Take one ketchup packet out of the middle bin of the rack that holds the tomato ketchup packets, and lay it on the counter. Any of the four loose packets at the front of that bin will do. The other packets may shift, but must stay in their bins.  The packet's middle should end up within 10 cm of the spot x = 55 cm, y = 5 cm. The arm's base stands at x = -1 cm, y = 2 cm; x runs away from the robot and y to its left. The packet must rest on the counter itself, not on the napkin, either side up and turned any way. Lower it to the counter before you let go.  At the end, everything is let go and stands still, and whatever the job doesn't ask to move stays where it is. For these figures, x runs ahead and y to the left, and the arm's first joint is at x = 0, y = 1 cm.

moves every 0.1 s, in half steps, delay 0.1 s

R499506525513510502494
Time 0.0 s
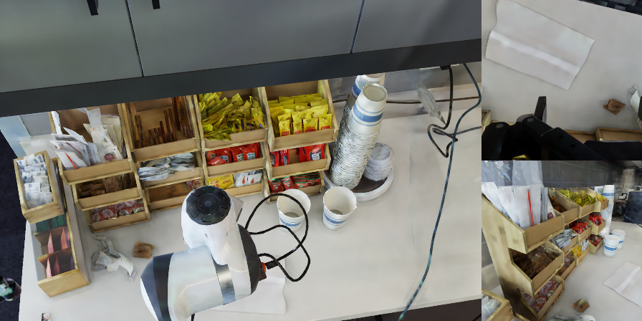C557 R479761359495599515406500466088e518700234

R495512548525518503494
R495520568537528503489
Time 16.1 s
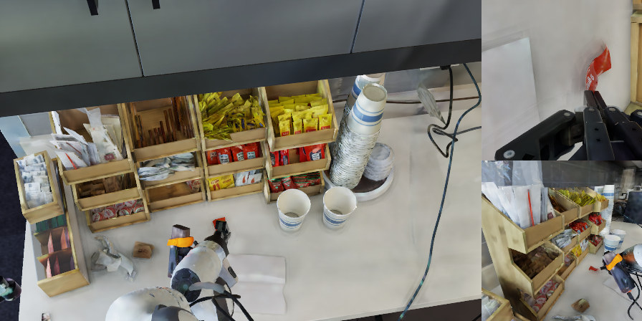C557 R487827408523570568512429569003e458708294

R493502503
R493502503
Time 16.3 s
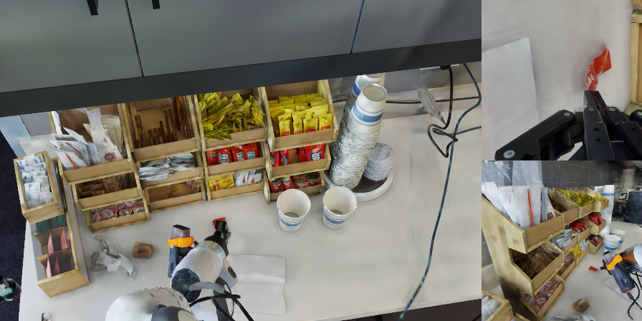C557 R487827408523570568512429569003e458708294

R494502503
R494502503
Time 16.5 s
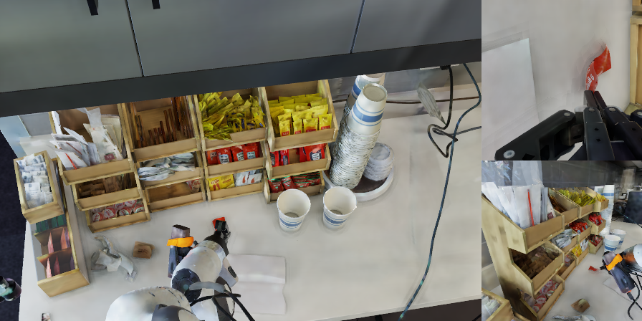C557 R487827408523570568511429569003e458708295

R496502501
R496502501
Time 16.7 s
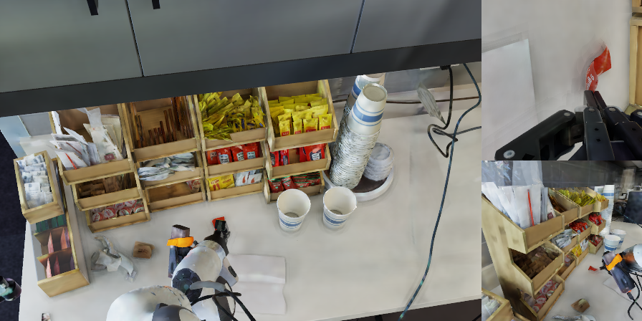C557 R487827408522570568511429569003e458708295

R496502499
R496502499
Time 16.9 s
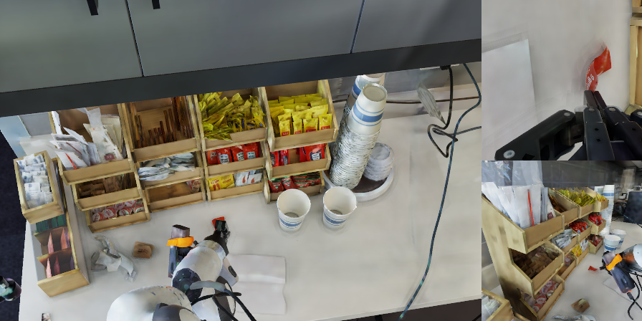C557 R487827408522570568511429569003e458708295

R496502499498500500514
R496502499498500500514
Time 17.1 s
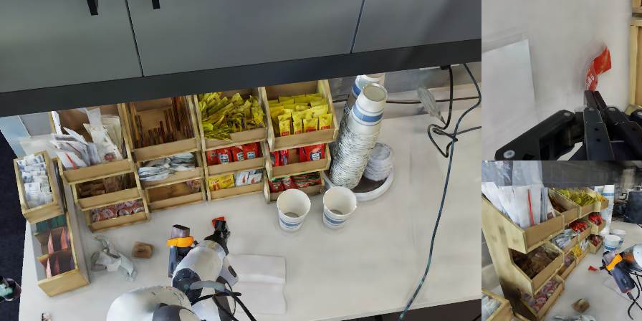C557 R487827408522570568511429569003e458708295

R498502500498500500514
hold
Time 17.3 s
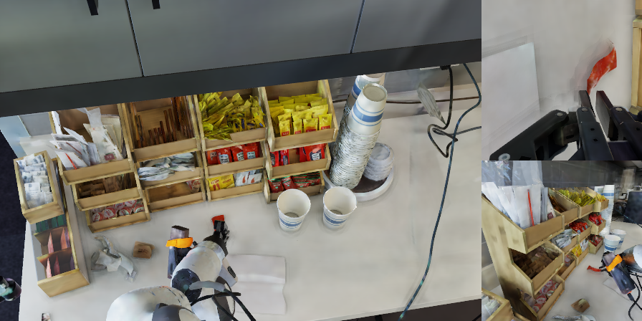C557 R486827408522570568510429570015e458708295

R505494505
R505494505
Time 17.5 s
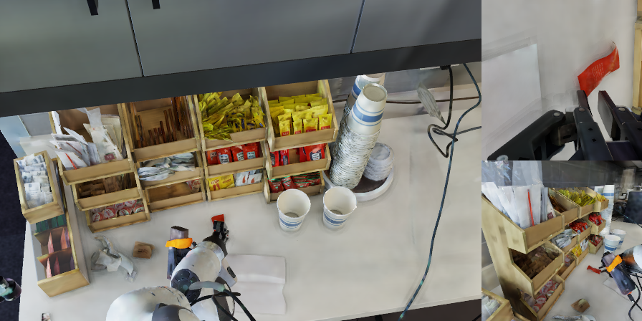C557 R486828408522570568510430570017e458708295

R503494506
R503494504
R501494504
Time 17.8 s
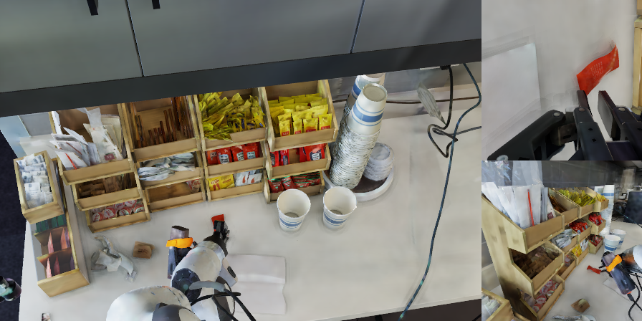C557 R486828408522570567511430570017e458708295

R500496502
hold
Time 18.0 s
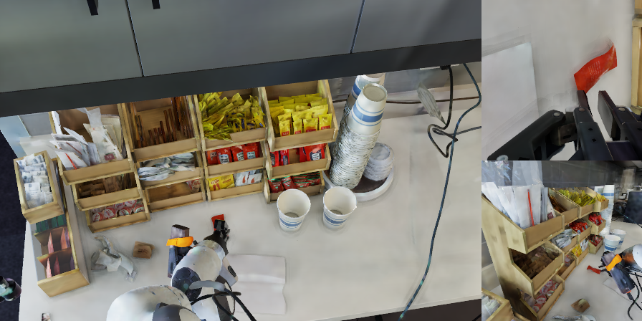C557 R486827408522570568511429570017e458708295

R495486487500498500505
R491476473500498500505
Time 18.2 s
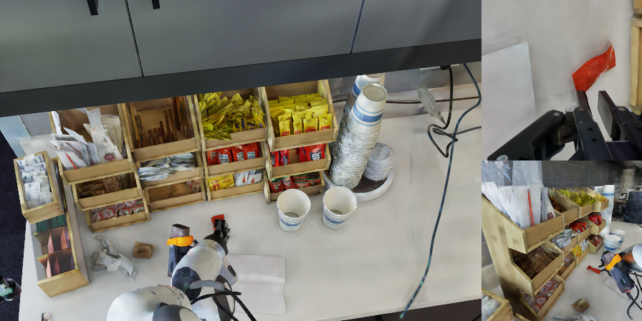C557 R486827409522570568511429570018e458708295

R484454456500498500518
R478438437498498500514
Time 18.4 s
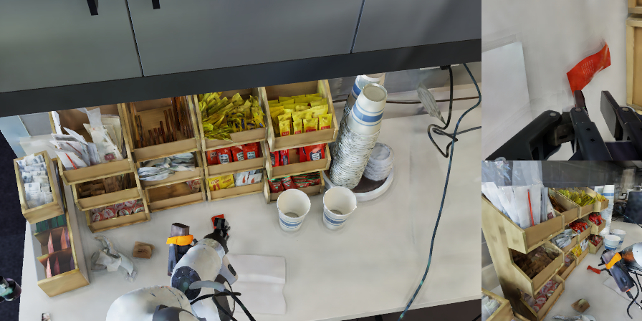C557 R486825409523570568511429569023e458708293

R473420420498498500535
R471408410496496501526
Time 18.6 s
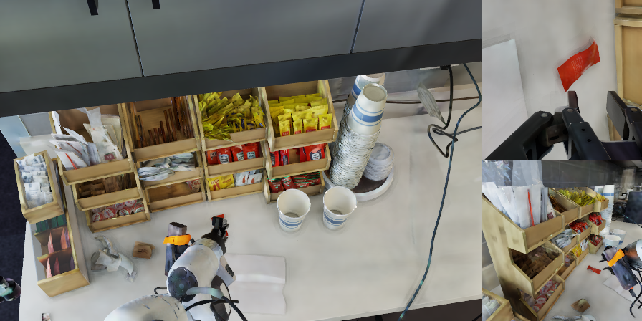C557 R485819406523569569511428569035e458706285

R477414413496496501540
R485420423498496498533
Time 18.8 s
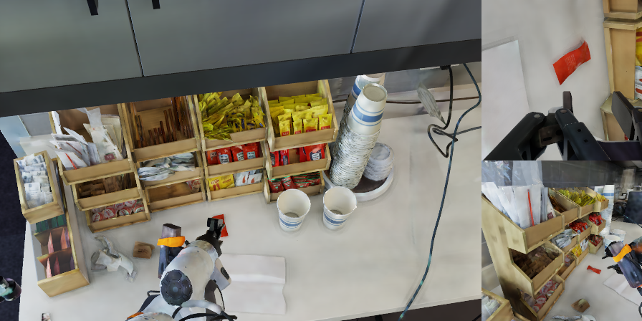C557 R482812401522570568512429569049e460704273

R499434441499498496534
R509444453501500494525
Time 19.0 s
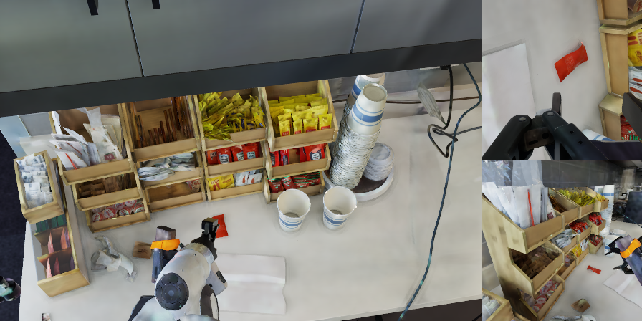C557 R479806396520571567513430570067e463703262

R516462466503500493515
R518480476501500494506
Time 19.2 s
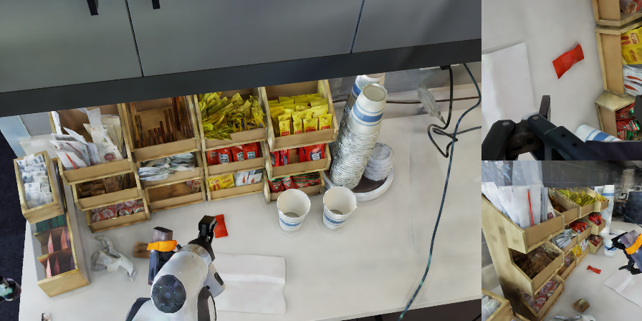C557 R478802394520571567513430570085e464705254

R519494482501500494500
R520502486
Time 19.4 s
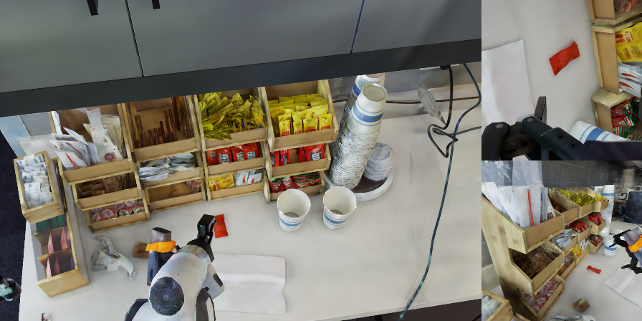C557 R478800393520570568512429570088e463706251

R516504487
R516504487
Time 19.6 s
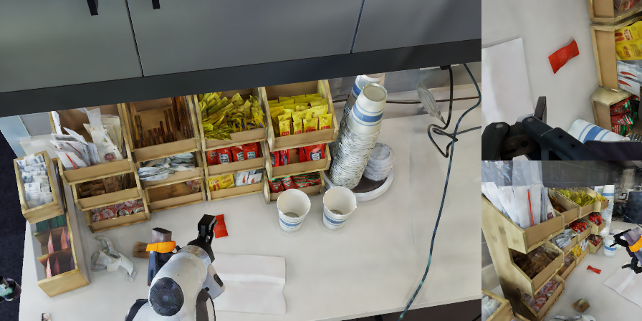C557 R479800393521570568512429569088e463706250

R512504488
R506502491
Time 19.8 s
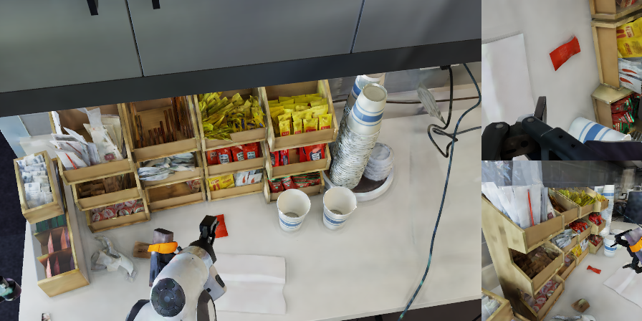C557 R480800392521570568512429570088e463707250

R501500494
hold
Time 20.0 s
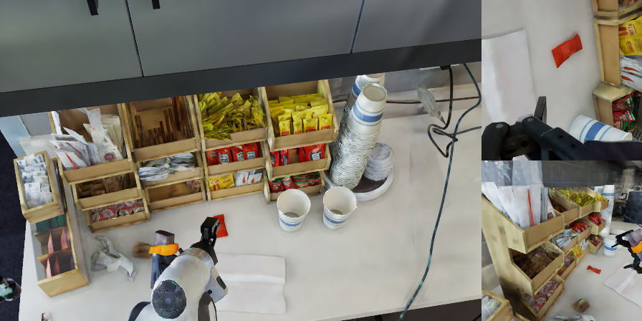C557 R481801392522570568511429570088e463707250

hold
hold
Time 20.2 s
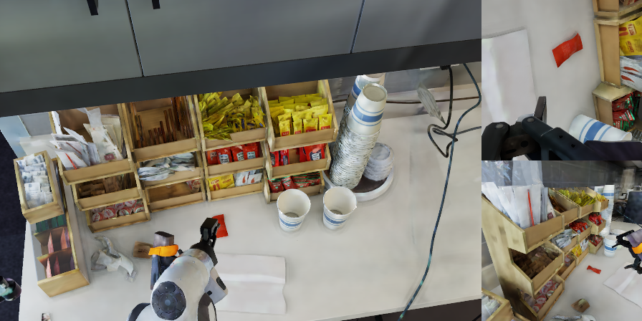C557 R481801391522570568511429570088e463707249

hold
hold
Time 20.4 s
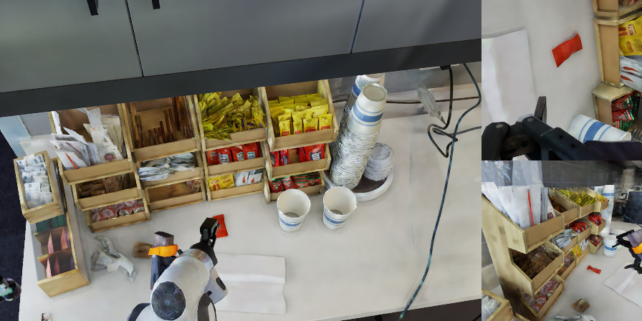C557 R481801391522570568511429570088e463707249

hold
hold
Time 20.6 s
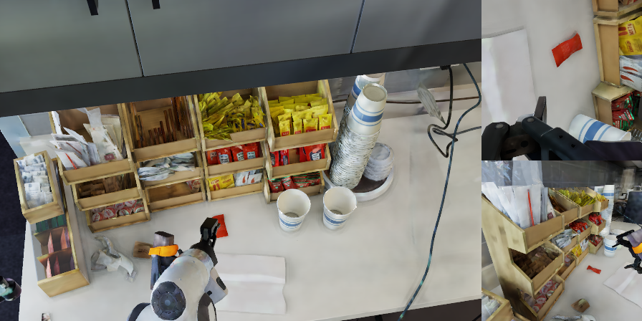C557 R481800391522570568511429570088e463707249

hold
hold
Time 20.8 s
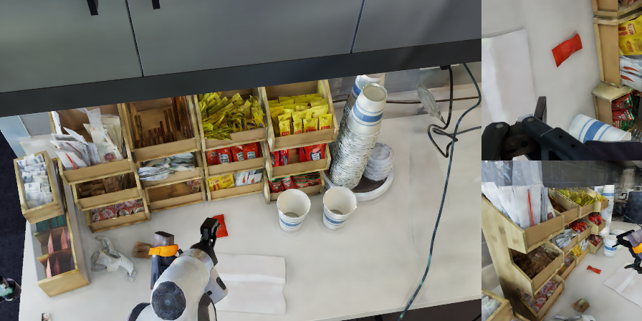C557 R481800391522570568511429570088e463707249

hold
hold
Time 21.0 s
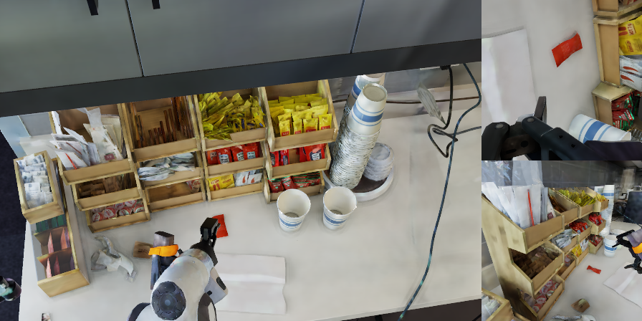C557 R481800391522570568511429570088e463707249

hold
hold
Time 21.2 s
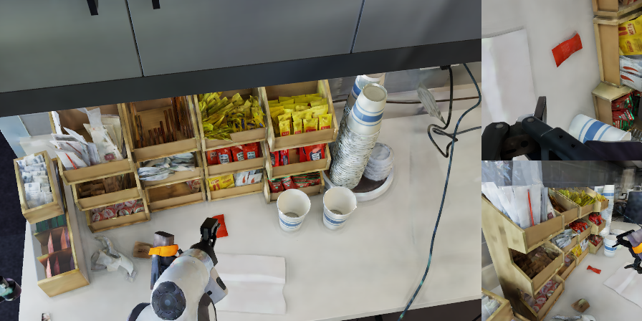C557 R481800391522570568511429570088e463707249

hold
hold
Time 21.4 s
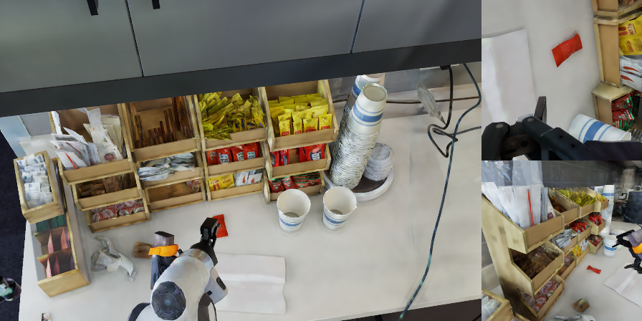C557 R481800391522570568511429570088e463707249

done
